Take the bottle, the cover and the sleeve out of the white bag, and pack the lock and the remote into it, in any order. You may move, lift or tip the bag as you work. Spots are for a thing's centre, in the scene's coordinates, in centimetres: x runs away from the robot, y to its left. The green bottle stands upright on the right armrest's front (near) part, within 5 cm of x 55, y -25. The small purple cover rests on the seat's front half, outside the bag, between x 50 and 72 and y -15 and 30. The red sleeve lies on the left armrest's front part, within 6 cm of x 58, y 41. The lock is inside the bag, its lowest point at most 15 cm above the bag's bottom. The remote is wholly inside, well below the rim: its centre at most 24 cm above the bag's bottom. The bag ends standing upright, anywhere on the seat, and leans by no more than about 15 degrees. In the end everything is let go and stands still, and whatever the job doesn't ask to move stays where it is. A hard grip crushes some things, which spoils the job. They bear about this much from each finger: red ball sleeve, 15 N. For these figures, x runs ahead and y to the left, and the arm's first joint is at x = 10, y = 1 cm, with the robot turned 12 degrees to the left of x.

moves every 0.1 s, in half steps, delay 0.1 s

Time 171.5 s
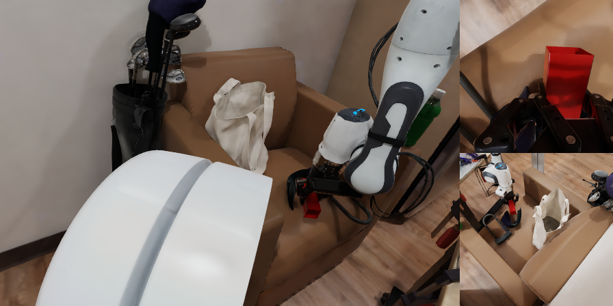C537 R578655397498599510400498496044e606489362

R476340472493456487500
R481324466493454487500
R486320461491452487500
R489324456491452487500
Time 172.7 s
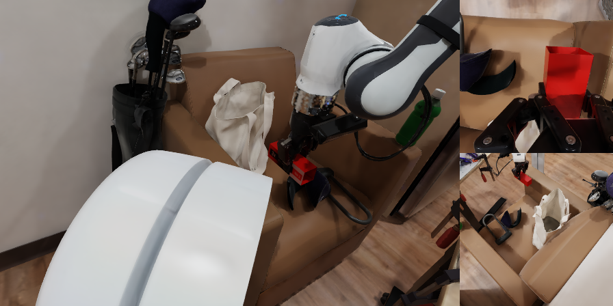C537 R547606378503600504418505444044e620458346

R373518415500508496500
R370524416500508496500
R400534436500508496500
R429540455498508495500
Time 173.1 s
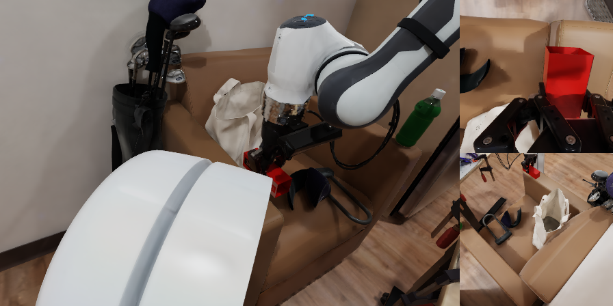C537 R529607366503600505418505443044e612464343

R462546474498508495500
R482546486500508496500
R492544489500508496500
R495542488500508496500
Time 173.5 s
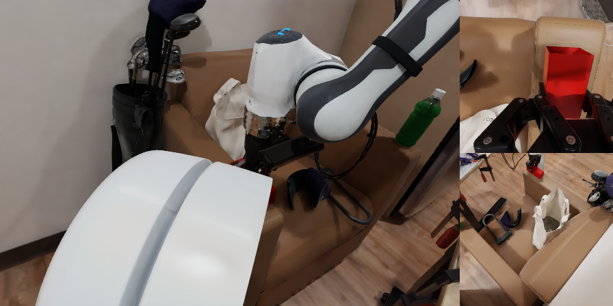C537 R525613364504600504418506444044e607470342

R494530490501508498500
R494518490503508499500
R494510490503506499500
R494504490503506499500
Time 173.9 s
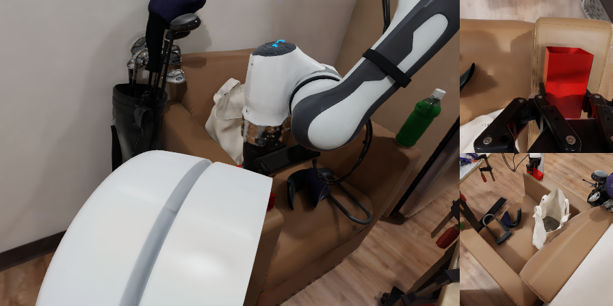C537 R525617364505600503417506444044e606472343

R494504490503506499527
R494504490503506499527
R496504491503504499524
R497504492501504498514
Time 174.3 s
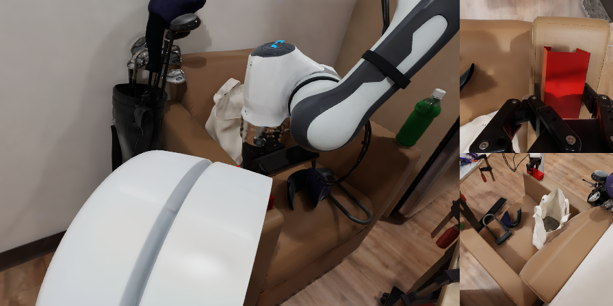C537 R524617363505600504416507446065e605473342

R500502496500502500505
hold
hold
hold
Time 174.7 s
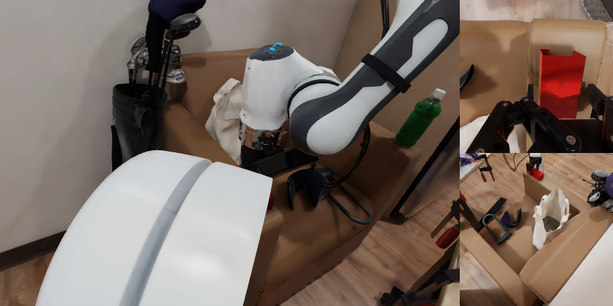C537 R524617363506600504416507447070e605473341

hold
hold
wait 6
R501480498
R501462498
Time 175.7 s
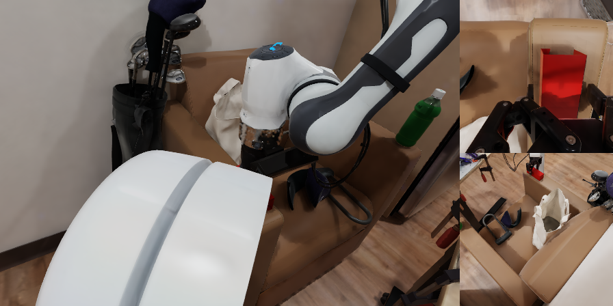C537 R524617363506600504416507447070e605472341

R508430502
R516402504
R563412516498518499500
R606430529498536499500
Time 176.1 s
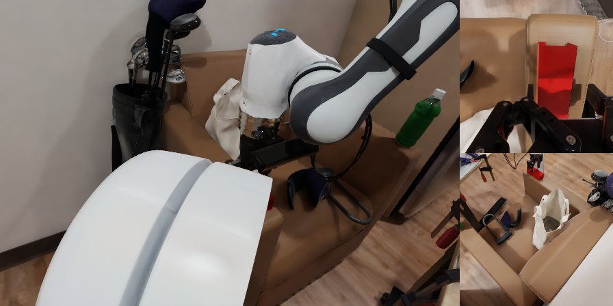C537 R522608364503600504415505448070e608468341

R646462540497550501493
R663486547497558501493
R667498547498560504492
R663500545500562504500
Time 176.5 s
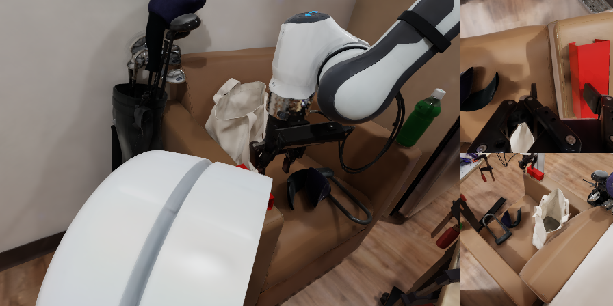C537 R542606372504600501405504470063e617460342

R659502540500562504495
R656502537499562506500
R652508532500562504495
R651514529500562504500
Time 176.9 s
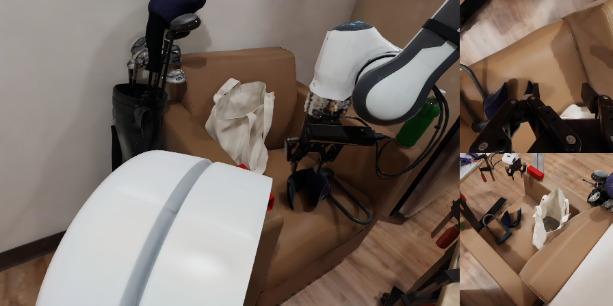C537 R564609380502600500400502499057e623455344

R647524525500562500500
R644532521498562499500
R639542519497562496500
R633550516497562496500
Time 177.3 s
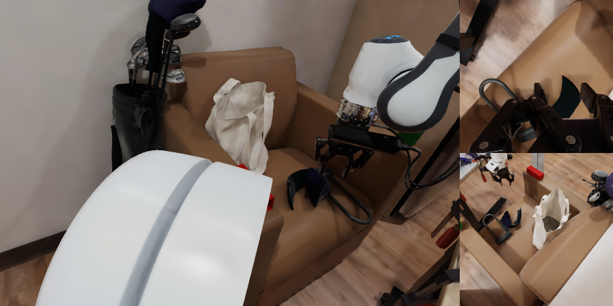C537 R586615384502600498404502529055e627454349

R630558517497562496500
R628566518497562496500
R626572517497560496495
R622574515497560496495
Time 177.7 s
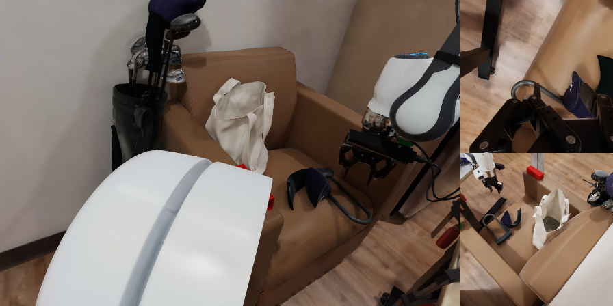C537 R607624388504600496417505556054e629458357

R621574514497560496495
R618574515497562496500
R612582514496562498500
R605590513496562498500
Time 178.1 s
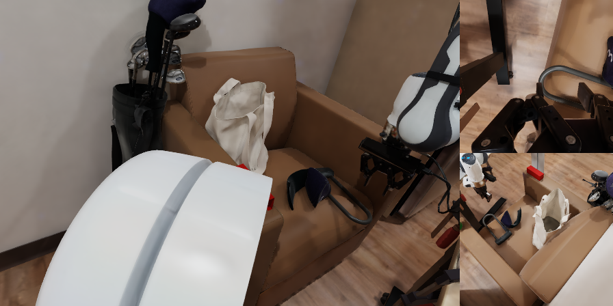C537 R627634391505600494437508577049e633466370

R584608511496546500500
R564626510497528501500
R537626507499516502500
R518620505498506504500
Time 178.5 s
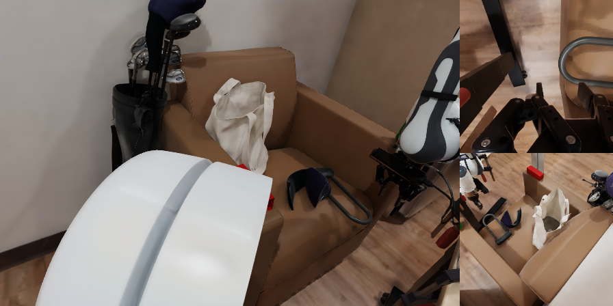C537 R642648393506600492454510588049e639478384

R501586503
R491552504
R486526506
R483508507502498505500
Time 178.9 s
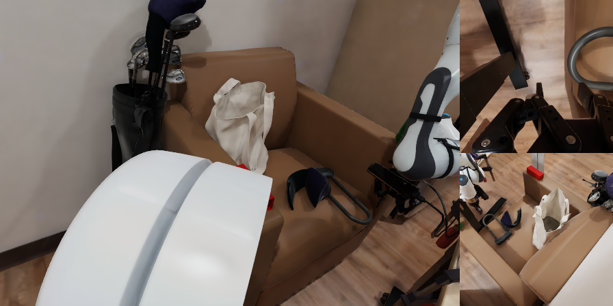C537 R644658392506599492455510589049e640489390

R484502505
R486502502
R491502500
R496502500
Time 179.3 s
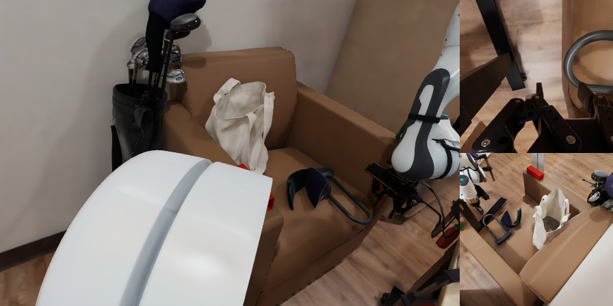C537 R642658393505600492453509588049e640490390

hold
hold
hold
hold
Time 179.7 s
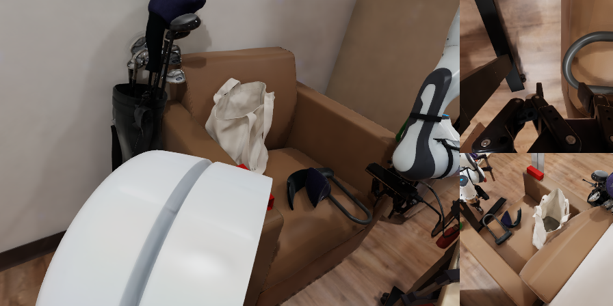C537 R642658393504600492453509588049e641490391

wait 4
R493516501500502500495
R487532503498504499495
R478558504498506499489
R472580506498508499493
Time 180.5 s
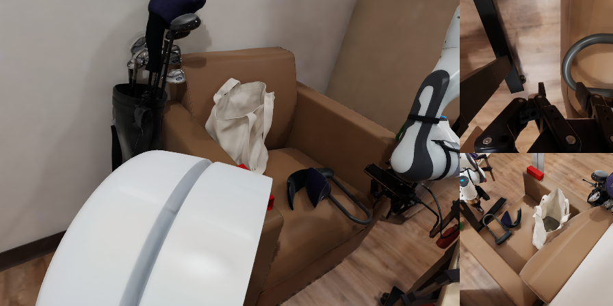C537 R641661393503600492454509588043e641494392

R479568503498506499494
R484574501
R490574502
R494556504
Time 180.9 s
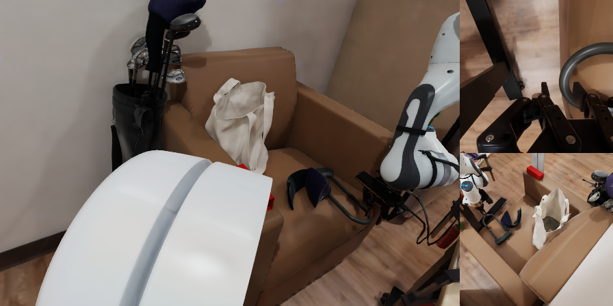C537 R638671394502600491456509589037e640503394

R496556503
R496554503
R499552502
R500540500
